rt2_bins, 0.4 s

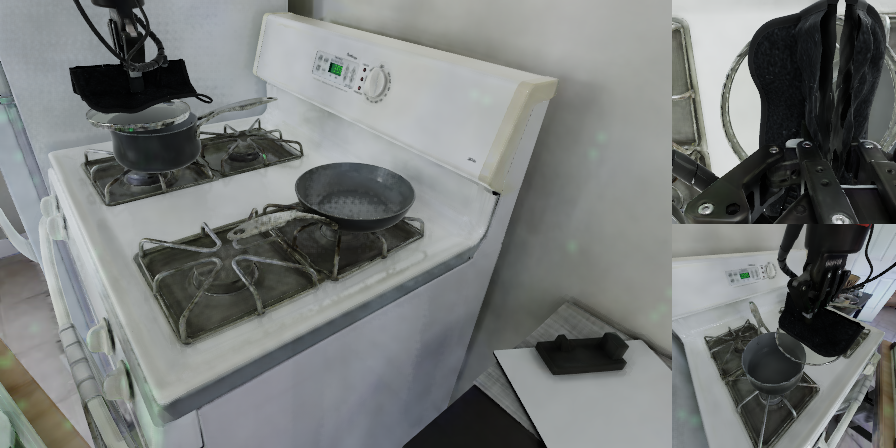R 428 243 218, -1 -1 -100, 29 96 -1, 22. Camera 68 -461 420, 68 50 -55, 62 -78 6

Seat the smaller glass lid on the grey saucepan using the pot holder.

0 145 152 126 128 128 128 255
